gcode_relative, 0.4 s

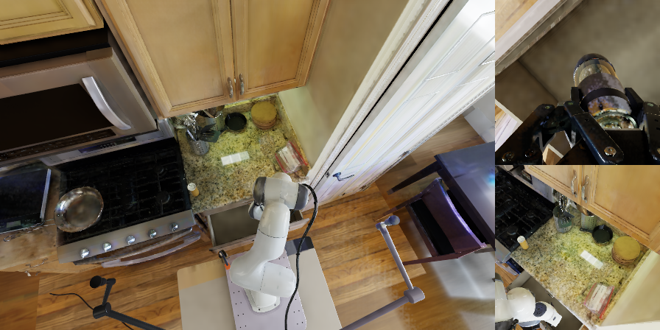R 362 -218 -136, 6 -7 -100, 62 79 -2, 54. Camera 4 59 1400, 42 -11 -90, -25 -97 0

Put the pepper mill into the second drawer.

G91 G1 X-0.2 Y0.5 Z-48.7 A0.3 B0.0 C-0.2 S15.1
